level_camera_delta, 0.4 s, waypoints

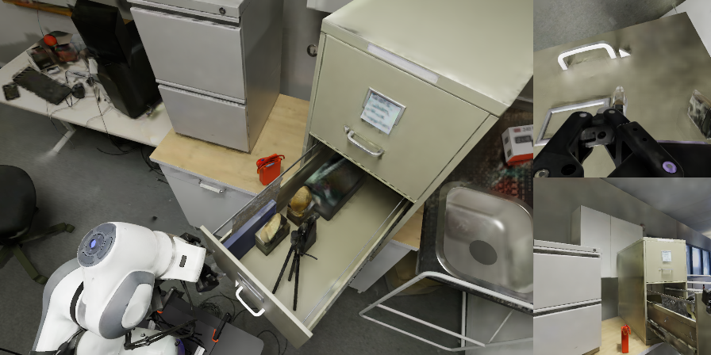R -133 751 238, 37 91 20, -48 0 88, 55. Camera 1103, 0 83 56, 100 0 0

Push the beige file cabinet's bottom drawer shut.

R539479529506501488499
